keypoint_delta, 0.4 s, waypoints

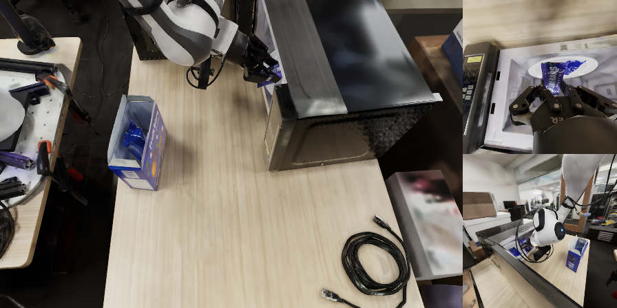R 112 585 536, 82 57 -5, 5 1 100, 42. Camera 705, 0 89 45, 100 0 0

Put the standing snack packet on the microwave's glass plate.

R550523497503496497502496506
